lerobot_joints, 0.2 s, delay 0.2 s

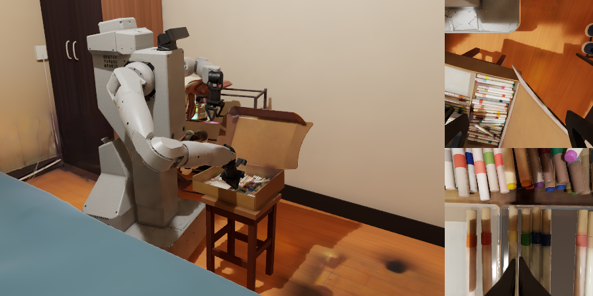R joints -58 -42 96 109 -56 -50 1, 429 12 40, 11 38 -92, 96 -27 1, 3. L joints -52 81 44 -154 -8 -33 90, 219 268 301, -3 -4 -100, 0 100 -4, 89. Camera 973 -1649 877, -33 88 -34, 94 35 0
{"right_j1.pos": -58.0, "right_j2.pos": -41.9, "right_j3.pos": 96.4, "right_j4.pos": 109.0, "right_j5.pos": -55.5, "right_j6.pos": -49.7, "right_j7.pos": 0.5, "right_grip.pos": 4, "left_j1.pos": -52.1, "left_j2.pos": 80.6, "left_j3.pos": 44.0, "left_j4.pos": -154.2, "left_j5.pos": -7.9, "left_j6.pos": -33.1, "left_j7.pos": 90.1, "left_grip.pos": 99}

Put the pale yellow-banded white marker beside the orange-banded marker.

{"right_j1.pos": -56.9, "right_j2.pos": -41.9, "right_j3.pos": 96.2, "right_j4.pos": 109.4, "right_j5.pos": -56.2, "right_j6.pos": -50.2, "right_j7.pos": -0.7, "right_grip.pos": 4, "left_j1.pos": -52.1, "left_j2.pos": 80.6, "left_j3.pos": 44.0, "left_j4.pos": -154.2, "left_j5.pos": -7.9, "left_j6.pos": -33.1, "left_j7.pos": 90.1, "left_grip.pos": 99}
